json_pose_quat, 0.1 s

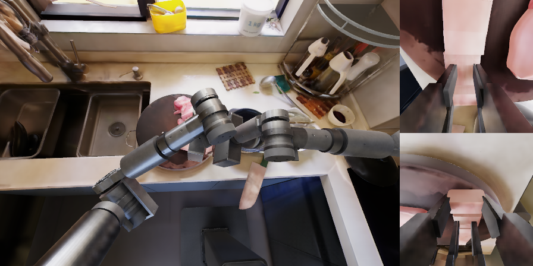R 442 95 58, 8 37 -93, -98 19 -1, 32. L 452 140 63, 1 0 -100, 98 -22 1, 17. Camera 249 172 654, 40 -6 -92, -4 -100 5
{"right": {"position": [0.442, 0.095, 0.058], "rotation": [0.150, -0.624, 0.757, 0.121], "gripper": 0.032}, "left": {"position": [0.452, 0.140, 0.063], "rotation": [0.001, 0.781, 0.625, 0.005], "gripper": 0.017}}

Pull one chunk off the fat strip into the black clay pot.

{"right": {"position": [0.441, 0.088, 0.066], "rotation": [0.150, -0.621, 0.761, 0.118], "gripper": 0.030}, "left": {"position": [0.451, 0.139, 0.063], "rotation": [0.000, 0.781, 0.624, 0.003], "gripper": 0.016}}
